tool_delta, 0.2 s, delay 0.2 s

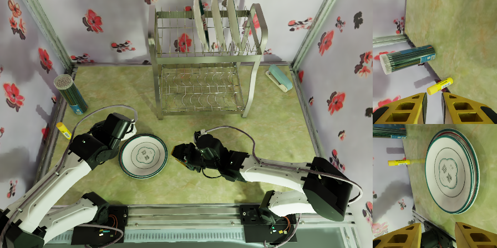R -32 816 352, -79 52 32, 50 85 -14, 30. L -279 740 417, -35 62 70, 27 78 -56, 16. Camera 951, 1 86 51, 100 -1 0

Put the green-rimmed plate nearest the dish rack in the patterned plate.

R496521494490496501501 L500500500500500500501
